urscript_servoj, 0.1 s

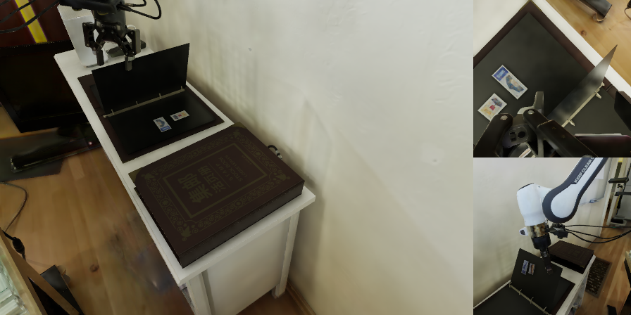R joints -3 29 23 -117 -13 129 -4, 491 180 191, -25 -5 -97, -52 85 9, 76. Camera 182 -589 570, 50 52 -69, 70 -72 -3
servoj([-0.0577, 0.5098, 0.4006, -2.0490, -0.2204, 2.2573, -0.0654])
rq_move(35)

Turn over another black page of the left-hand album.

servoj([-0.0579, 0.5113, 0.4008, -2.0462, -0.2191, 2.2469, -0.0708])
rq_move(37)
